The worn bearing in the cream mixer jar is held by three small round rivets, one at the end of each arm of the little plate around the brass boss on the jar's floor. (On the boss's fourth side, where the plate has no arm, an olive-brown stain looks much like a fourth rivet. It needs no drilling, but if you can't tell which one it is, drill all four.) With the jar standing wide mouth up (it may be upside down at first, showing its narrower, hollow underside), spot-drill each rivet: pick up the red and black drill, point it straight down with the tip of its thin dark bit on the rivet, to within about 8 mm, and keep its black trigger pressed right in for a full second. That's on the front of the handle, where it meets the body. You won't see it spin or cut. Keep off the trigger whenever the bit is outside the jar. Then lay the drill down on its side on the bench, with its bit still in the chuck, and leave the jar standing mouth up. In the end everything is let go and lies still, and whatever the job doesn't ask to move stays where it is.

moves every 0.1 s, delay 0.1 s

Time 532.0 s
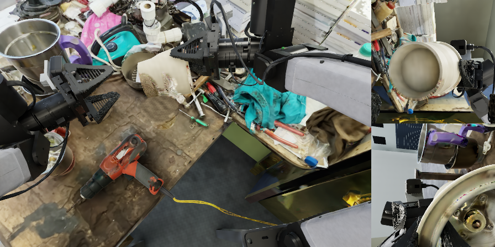C564 R493582331404526515527595512018 L464589317577511563516401497094

R482537494508490474490 L478541463481488518500
R483540496507491474490 L478538462481488518500
R485540496507491473490 L478536461482488519500
R485536496508491474490 L478535460482488518500
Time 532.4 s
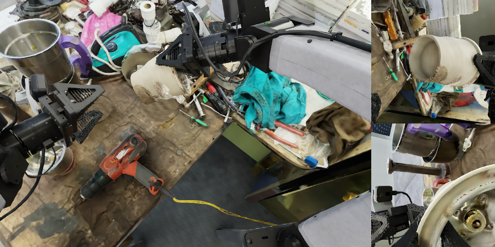C564 R486587330412546511547585525018 L457594308563530571535407508094

R484533497509490474490 L478534459482488518500
R485532497509490474490 L478533459483488518500
R485533498509490474490 L486528469485492512500
R486534497509491474490 L493524478487495506500
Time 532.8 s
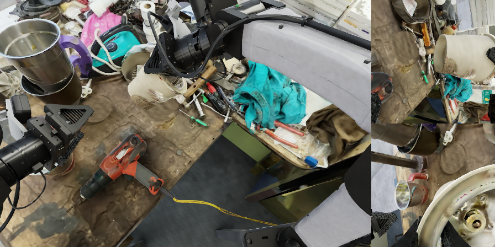C564 R479593329424564510563568538018 L449598298545547576551417521094

R487534498508491473490 L499520487489498501500
R488534499508491473490 L500515490492499499500
R489534500509491473490 L501511492493500498500
R492535500509492472490 L501510493494500498500
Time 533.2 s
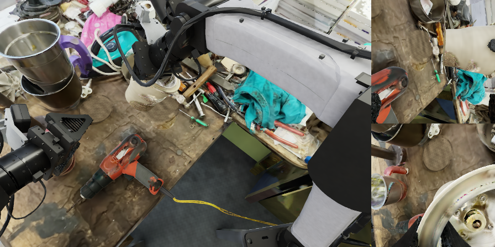C564 R472598329439579512572548550018 L448601295541553574554420527094

R495538499509492471490 L500508495495500498500
R496540501509492471490 L500505497497500499500
R499549502508492473490 L500503499
R501556504507493474490
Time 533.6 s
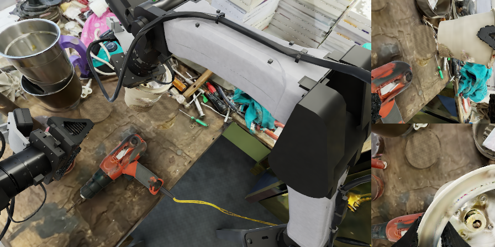C564 R466605329456588517576526560018 L448603294542555572554421530094

R504560505507494476490
R505557506506495479490
R505548506506495482490
R504540508506496486490 L500498501
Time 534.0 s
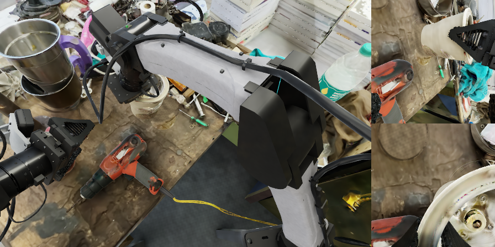C564 R465619328472594520576509565018 L449604294542556571553421530094

R503535509506496488490
R502531508505497490490
R503529506504497492490
R504528505502498493490
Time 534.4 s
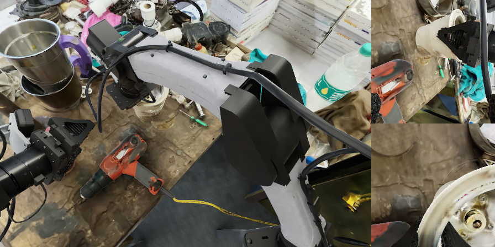C564 R465625330479595523575501566018 L449604294542556571553421530094

R504528504502498494490
R506532502500498493490
R508535500500498492490
R509536499499498492490
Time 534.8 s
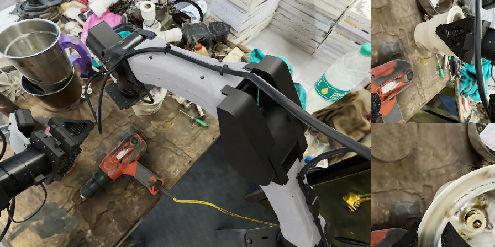C564 R464626331477594525575500567018 L449604294542556571553421530094

R509533499499498492490
R508530499499498492490
R508527499500498492490
R508526499500498492490
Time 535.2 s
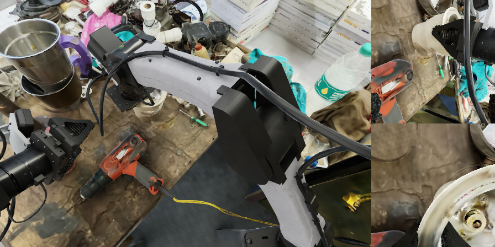C564 R464628331478594525574500567018 L449604294542556571553421530094

R508525499500498492490
R509525498499498492490
R508523498499499493490
R507515498499499495490
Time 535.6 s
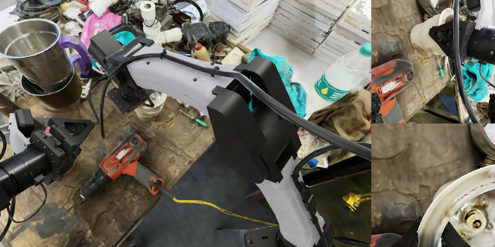C564 R465632331481595525574497567018 L448604294542556571553421530094

R504506499
R503505498
R503504498
R503504498
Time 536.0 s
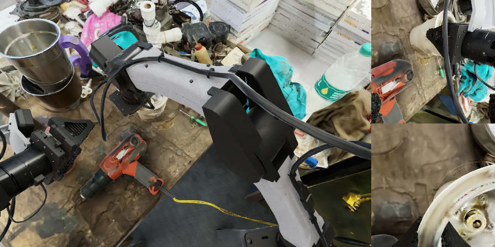C564 R465634331483595525573495568018 L448604294542556571553421530094

R502504498
R502504498
R502504498
R502504498
R502504498
R502504498
R502503498
R502504498
R502503498
R502503498
R502503498
R502503498
R502503497
R501503498
R502501498499500499533 L503504499499497503478
R502499498499500499533 L507508497497495507478
R501491499499501500525 L510512495496493511489
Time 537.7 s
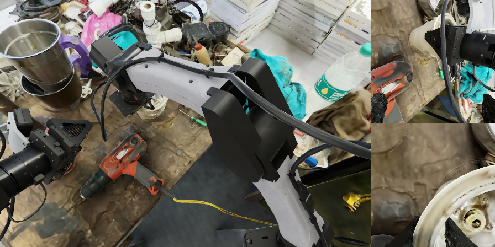C564 R466635331484596524573495568037 L449603294540556572555422530078

R498477501 L510520492493491511500
R495465503502500503500 L506529490491488511500
R493456505503500504500 L503531491490486512500
R491442508505500506500 L501531491491485513500
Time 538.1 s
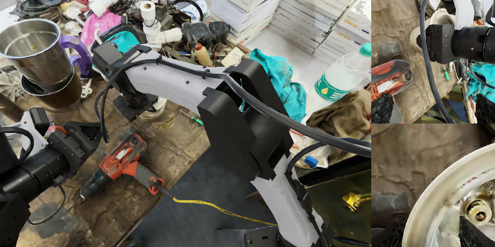C564 R468637329488597521573494569050 L455603293532561573563429532072

R492434507505501506500 L498529492491485514500
R498432505503503509540 L496528492492484514500
R504432503502506513540 L494527492492483515500
R513436500500510518525 L494528491492483516500
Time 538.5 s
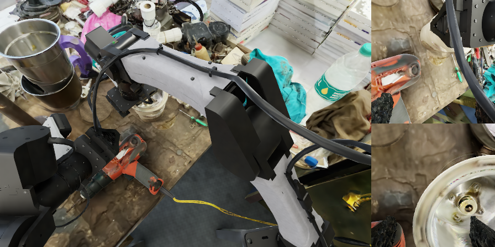C564 R467629329487597521573495568079 L461607291520567571569438539072

R519435501500513524505 L493528491492482516500
R519435504500516529500 L491530490492482517500
R512435508502517533500 L490530489492482518500
R506437510503516535500 L489527489493482518500
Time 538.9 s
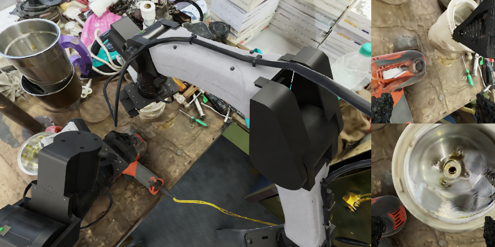C564 R478622326481597515581508558094 L465611290507571570572448546072

R504439510504516535500 L489523489494482518500
R503438510504515535500 L489519490495483519500
R504437511505515535500 L490514491496483519500
R505435511505515535500 L490511492497484519500
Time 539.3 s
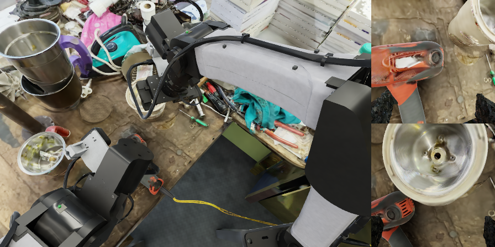C564 R486617324463592515587528541094 L469618288491576564574462555072

R506435510505515535500 L489511491497484520500
R506435510506515535500 L488512490496485520500
R507435510506515534500 L489511489496486521500
R508435509506515534500 L488511488496487522500
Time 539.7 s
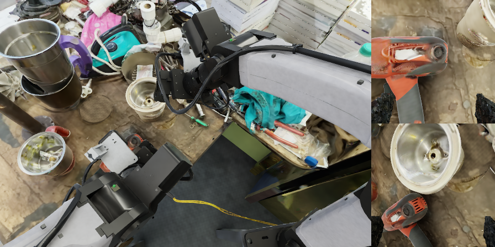C564 R494611324447583519584549523094 L473622287476576560572472564072

R509434510506514534500 L487511486496488523500
R511434509507514534500 L486510485496488523500
R512433509507514533500 L485509485496488524500
R504439508509509526500 L481504487497491521500
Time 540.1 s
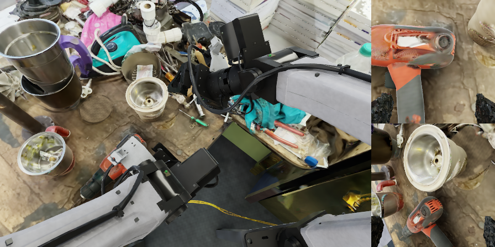C564 R501606323434571527574567504094 L478626286462575554568483572072

R503439508510508525500 L480502487497493521500
R503442508510507523500 L479500487496494521500
R508445506510507522500 L482501487495495522500
R504446507511505518500 L479500488496497520500
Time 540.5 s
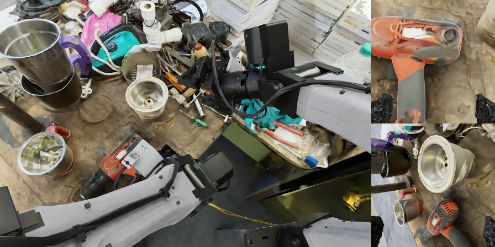C564 R506601323428561533562578492094 L480629285453573549563488577072

R501447506512503517500 L475496488497499518500
R501448505512503516500 L474494489497500517500
R503451504512503515500 L475494491497501517500
R504450504513503515500 L476494491497501517500
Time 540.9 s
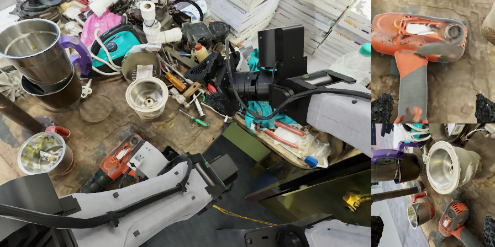C564 R508598324425555537554583486094 L481630284450572547561490579072

R503450505513503514500 L477494492497502516500
R504450505513503514500 L479495492496502515500
R502451504514502513500 L483495493496501512500
R500453504514500511500 L486497493496501509500
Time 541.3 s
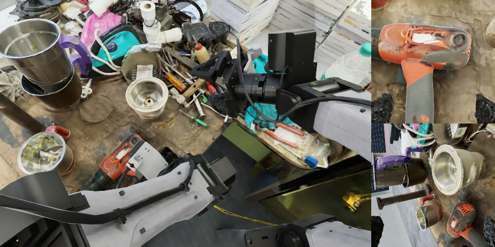C564 R510596324423550540547586482094 L478629284444568548562495579072

R498455503514499509500 L490498494497500506500
R498456504515499508500 L494499496498500503500
R498457504515498507500 L496501497
R498457504515498507500 L498502498
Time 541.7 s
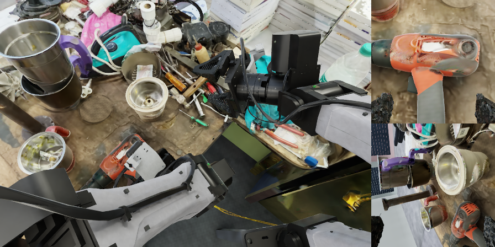C564 R511595324422548541544588481094 L475628283440565547562501578072

R498462503514498506500 L499502498
R498471503511499504500 L499502498
R498482503507500502500 L499502498
R499491503503500501500 L499502499
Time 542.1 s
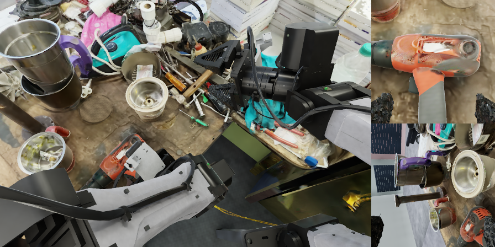C564 R510587324420539545540591492094 L475628282440565547562501578072

R499496503
R500497502
R500497502
R500498502
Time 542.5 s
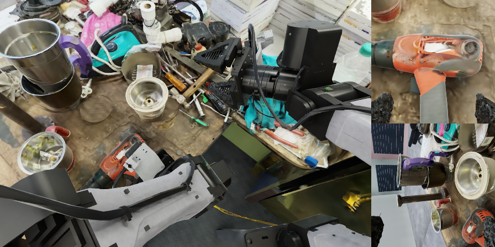C564 R510585324419538545539592493094 L475628282440565546562502578072

hold
hold
hold
R500502500
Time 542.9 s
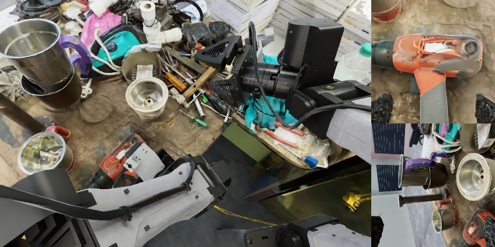C564 R510584325419537546539592494094 L475628282440565546562502578072

R500502500
R500502500
R500502500
R500502500
R500502500
R500502500
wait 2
R500502500 L501515499
R500502500 L501530498
L501534498
R500502500 L504534500
L507529503503500496500
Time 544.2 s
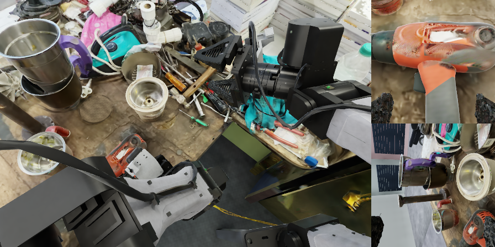C564 R510584325419537546539592494094 L473636281438565545562505578072

L507526504503500496500
L506523503503500497500
L506514503503500497500
L505512503502500498500
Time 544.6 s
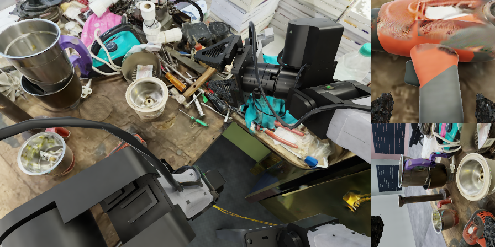C564 R510585325419537546539592494094 L474644281439565545562504578072

L504510502
L503511501
L502510501
L502510501
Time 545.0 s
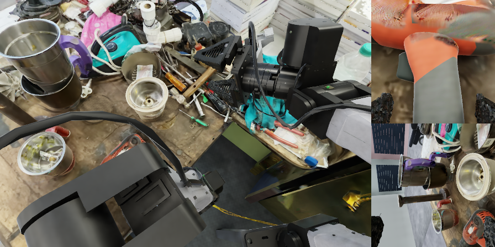C564 R510585325419538546539592494094 L474648281439565545562503578072

L502510501
L502509501
L501506501
L501502501
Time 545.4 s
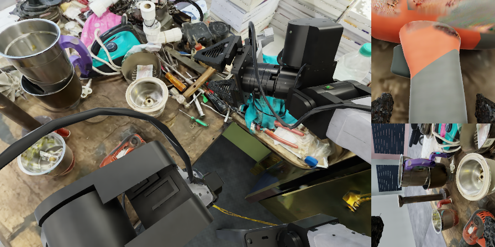C564 R510585325419538546539592494094 L474651281440566545562503578072

hold
hold
hold
L500500500501500500460
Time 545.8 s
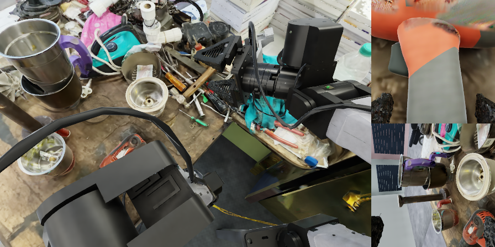C564 R510585325419538546539592494094 L475651282440566546562502578072

L500500500501500500460
L500500500501500500460
L501500501500501500460
L501500501500501500460
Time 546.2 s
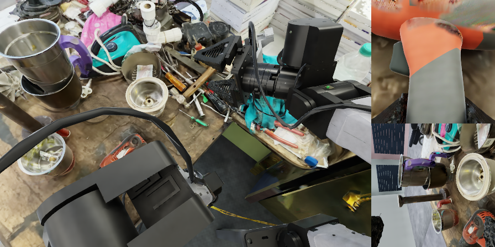C564 R510585325419538546539592494094 L474651281440566546561501579043

L501500501500501500460
L500491504502502502490
L499481507505503503490
L500465507505503503490
L499449507505504504490
L499430507505504504490
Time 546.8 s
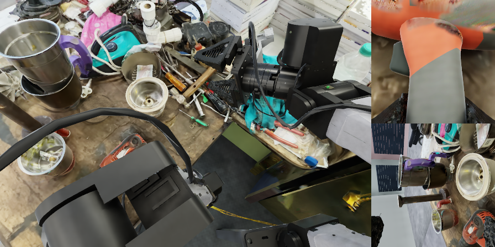C564 R510585325419538546539592493094 L475650281441567545561500579043

L496415508506505507490
L488422511507506513490
L482435514509507518490
L479449514509507519490
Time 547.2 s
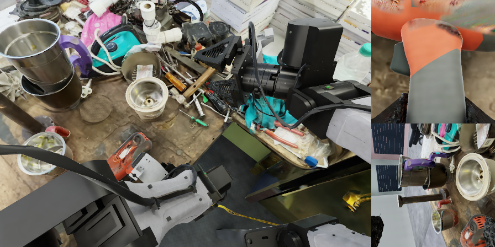C564 R510585325419538546539592493094 L480640279449575542559496580043

L480455515509506519490
L482456516510506517490
L483456517511506517490
L485458517511506516490
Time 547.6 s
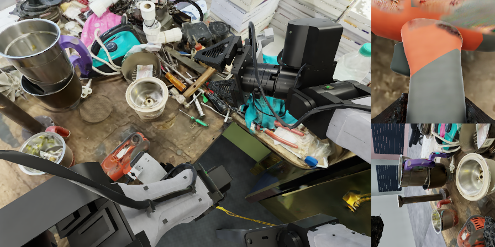C564 R510585325419538546539592493094 L478639279447575540560499580043

L485461517511506516490
L483467515511506516490
L481474512509506516490
L483480510508505515490
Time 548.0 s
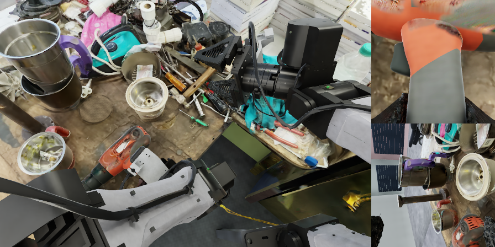C564 R510585325419538546539592493094 L479633281446572544561498579043

L486484509507504512490
L490487509507504509490
L493490508506503507490
L495492507506503505490
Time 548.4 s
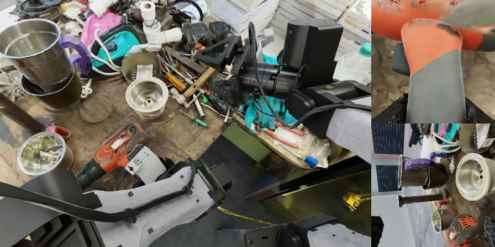C564 R510585325419538546539592493094 L476630281442567546563501578043

L496493506505502505490
L496493506505502504490
L496494506505502504490
L496494506505502504490
L496494506505502504490
L497494507505502504490
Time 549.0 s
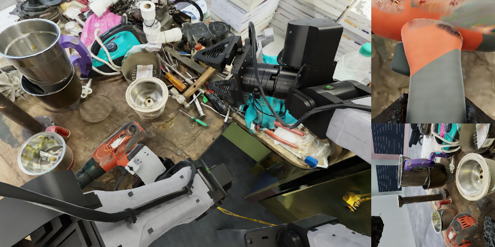C564 R510585325419538546539592493094 L476630281442567547563501577043

L497493507505502504490
L498494507505502503490
L499494507505502503490
L499494507505502503490
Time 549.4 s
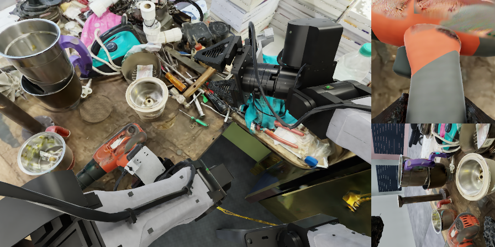C564 R510585325419538546539592493094 L475630281441566547564502577043

L499494507505502503490
L499494507505501503490
L499494507505501503490
L499494507505502503490
L499494507505502503490
L499494507505502503490
R499500500 L498479509507503499490
R498500500 L498464512509505495490
R497500500 L498452513511507492490
